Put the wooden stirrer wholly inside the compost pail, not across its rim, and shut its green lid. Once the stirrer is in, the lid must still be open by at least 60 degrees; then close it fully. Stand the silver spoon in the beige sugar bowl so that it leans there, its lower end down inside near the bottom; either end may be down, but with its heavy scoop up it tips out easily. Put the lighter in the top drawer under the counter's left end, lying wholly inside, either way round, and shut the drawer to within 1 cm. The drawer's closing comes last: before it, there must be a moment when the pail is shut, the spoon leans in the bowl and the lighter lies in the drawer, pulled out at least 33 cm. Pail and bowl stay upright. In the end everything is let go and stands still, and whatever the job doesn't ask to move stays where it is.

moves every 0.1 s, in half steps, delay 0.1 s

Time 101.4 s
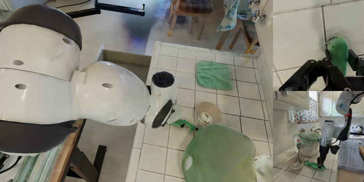C556 R529701347515598509533487594037e457555295

R481476483
R481478485
R481478485
R485480484
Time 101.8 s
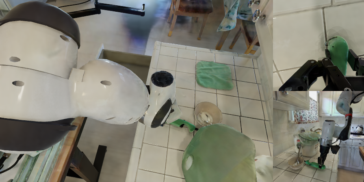C556 R528701347515598508533487594037e456554295

R492482487
R496488490
R500494498
hold
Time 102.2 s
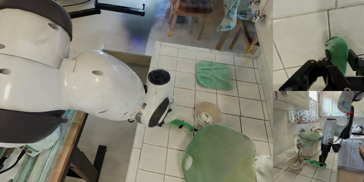C556 R526698344516598506533489594037e454551296

R503504504
R503504506
R503504506
R503504506
R503504506
R503504506
R503504506
R503504506
R481498517502502502490
R459492531502504502490
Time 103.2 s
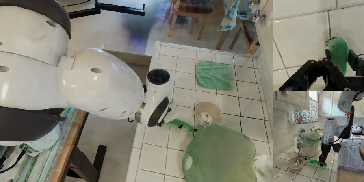C556 R525698346516598507534488593037e454550297

R436486543503504504490
R419478550
R413470547498504502490
R430470530
